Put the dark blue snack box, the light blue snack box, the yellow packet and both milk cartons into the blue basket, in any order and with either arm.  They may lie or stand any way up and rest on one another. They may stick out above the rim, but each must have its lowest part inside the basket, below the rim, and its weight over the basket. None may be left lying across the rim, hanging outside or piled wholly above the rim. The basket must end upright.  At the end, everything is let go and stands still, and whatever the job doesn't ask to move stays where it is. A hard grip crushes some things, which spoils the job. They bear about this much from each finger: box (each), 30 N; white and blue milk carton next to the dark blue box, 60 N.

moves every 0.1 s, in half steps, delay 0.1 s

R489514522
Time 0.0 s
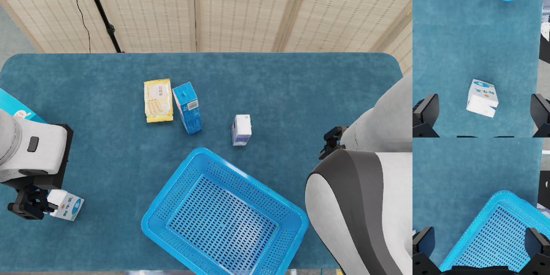C568 R559635283502600499501499400085e558549166 L431634280500600497500497400085e433549164

R476528542
R465542561
R455556572
R448562578494502502500
R448564582493502504500
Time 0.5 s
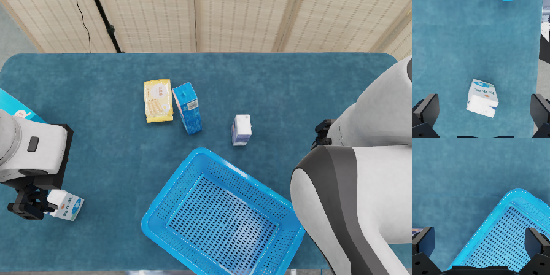C568 R556639290503600503502503400085e558547172 L431634280500600497500497400085e433549164

R448562582493502504500
R448560582493502506500
R448558582493504506500
R448558582495504505500
R447558580495504503500
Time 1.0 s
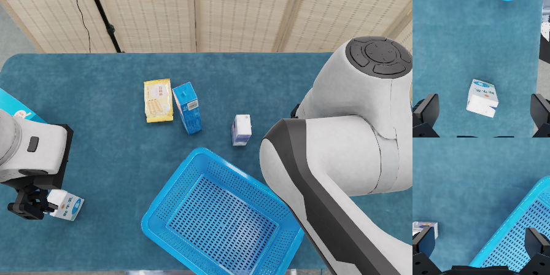C568 R549647301502600502503502400085e557542189 L431634280500600497500497400085e433549164

R447560580495504503500
R447560580495504503500
R447562580497502503500
R450562582
R451564581
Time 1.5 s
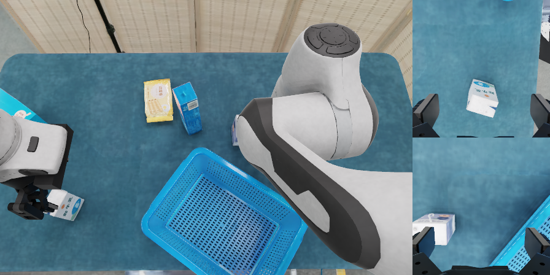C568 R541656314502600501503501400085e556541207 L431634280500600497500497400085e433549164

R453564579
R455566580
R469552560
R471550555
R476546550
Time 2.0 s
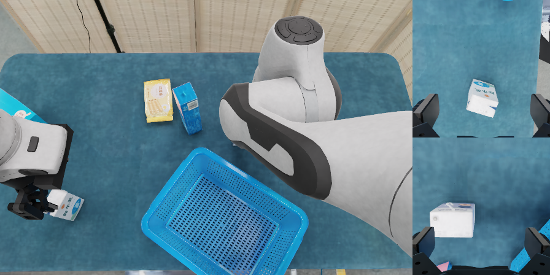C568 R533666327500600501503501400085e554545224 L431634280500600497500497400085e433549164

R478544547
R481536538
R484536533
R487536528
R490536525
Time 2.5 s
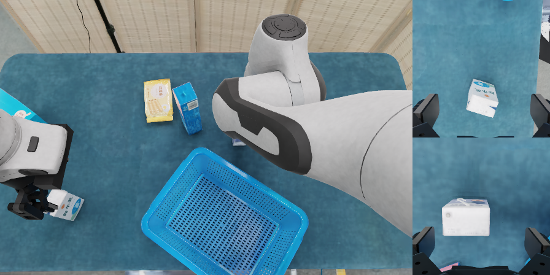C568 R530671332499600500503500400085e553548232 L431634280500600497500497400085e433549164

R490534523
R491534521
R491532521
R491532519
R491528519
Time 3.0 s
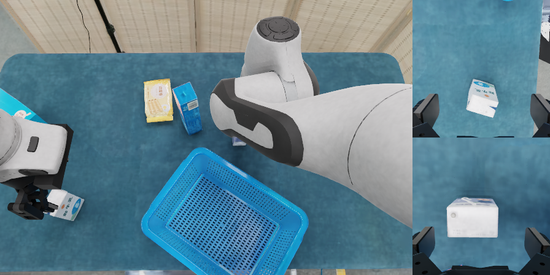C568 R529674335499600500503500400085e552550236 L431634280500600497500497400085e433549164

R494524516
R495520514
R497516511
R497514511
R496514509
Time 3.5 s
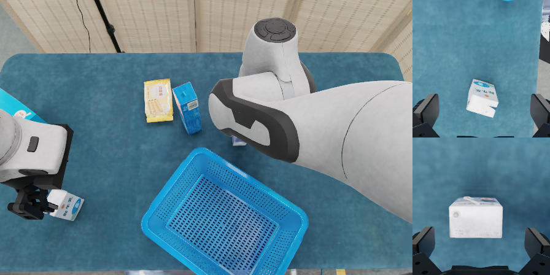C568 R528676336499600500503500400085e552551238 L431634280500600497500497400085e433549164

R496514509
R498512507
R501506504
hold
R504496499
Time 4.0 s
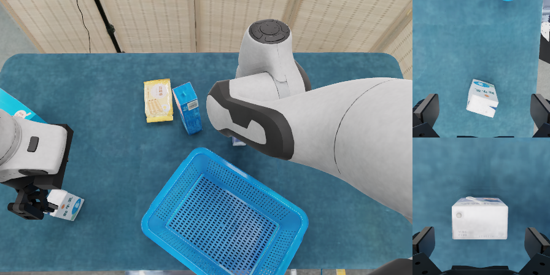C568 R527678337501600500502500400085e552552240 L431634280500600497500497400085e433549164

R504496499
R503496497
R503496497
R501496498
R501496496
R501496496
R501496496
R501496496
R501510496
R499524498501500502500
R499538498
R499552498
R499562498499498502500
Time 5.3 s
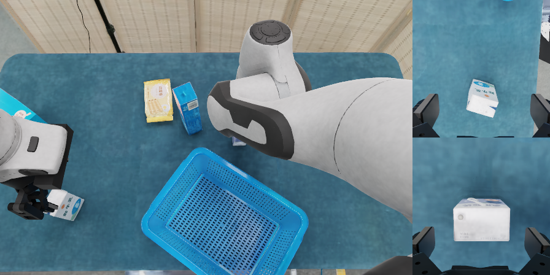C568 R528679337501600500502500400085e552552241 L431634280500600497500497400085e433549164

R498566501
R499566502
R499564504
R499546504
R499530504
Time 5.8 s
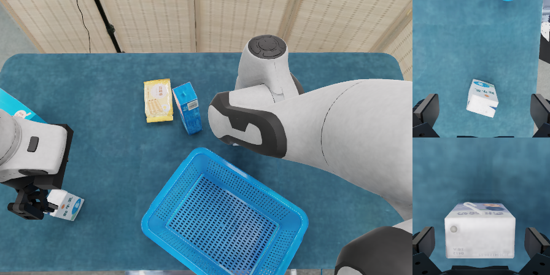C568 R528688337500600500502500400085e551555245 L431634280500600497500497400085e433549164

R499516504
R497510505
R497508505500498500465
R499506504500498500465
R499504504500498500467
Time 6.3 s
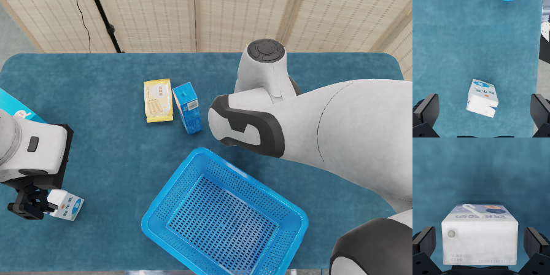C568 R528690337500600500502500400083e551556247 L431634280500600497500497400085e433549164

R499502504500498500481
R499500504500498500489
R499498504500498500489
R499470504500498500490
R499442504
R501416502
R501394498
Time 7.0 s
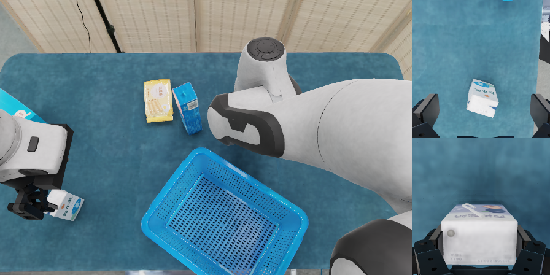C568 R528688338500600500503500400060e551555246 L431634280500600497500497400085e433549164

R500410494
R499436490
R497464488
R496484486
R496492486495498503490
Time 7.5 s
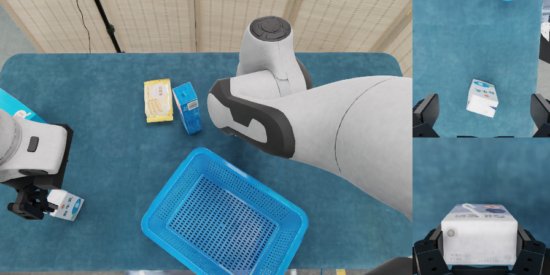C568 R528677339501600502503502400060e552552240 L431634280500600497500497400085e433549164

R495492489
R494490493
R497490495
R499490498
R502494499
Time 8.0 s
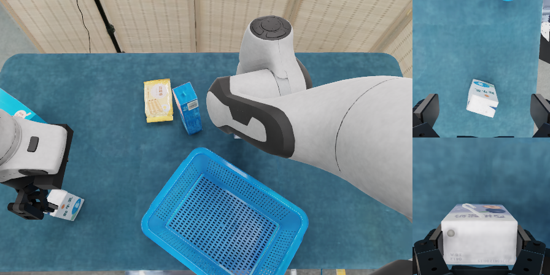C568 R527676337500600500504500400060e552552240 L431634280500600497500497400085e433549164

hold
hold
R502504499
hold
R499504498
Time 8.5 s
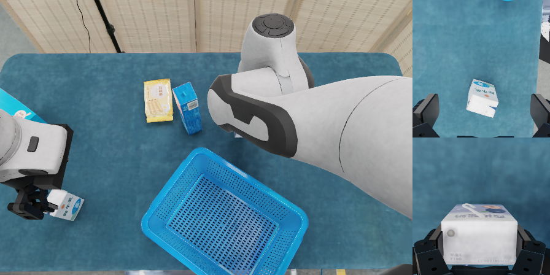C568 R528675338500600500503500400060e552551239 L431634280500600497500497400085e433549164

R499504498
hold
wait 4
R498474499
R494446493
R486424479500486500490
